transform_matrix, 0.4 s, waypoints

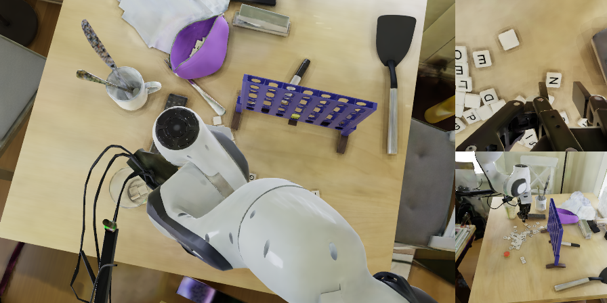R 410 368 50, 2 2 -100, 36 93 3, 32. Camera 297 236 1051, 16 6 -99, 39 -92 1
matrix: -0.934 0.356 0.024 0.410 0.357 0.934 0.021 0.368 -0.015 0.028 -0.999 0.050; gripper: 0.032

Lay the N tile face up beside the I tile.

matrix: -0.905 0.425 0.001 0.408 0.425 0.905 -0.005 0.369 -0.003 -0.004 -1.000 0.014; gripper: 0.033
